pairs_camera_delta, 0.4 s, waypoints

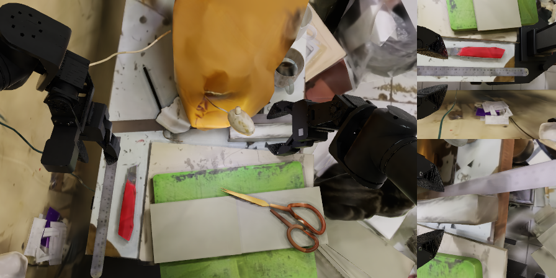R 143 -17 998, -47 13 87, -1 99 -15, 61. L -231 44 890, -3 56 83, -100 -9 2, 42. Camera 1001, 0 -23 -97

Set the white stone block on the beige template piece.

R: position x=-1 y=+3 z=+4 rotation rx=-0.1 ry=+0.0 rz=-0.1 grip=+1 | L: position x=+0 y=+0 z=+0 rotation rx=+0.1 ry=-0.1 rz=-0.1 grip=+1
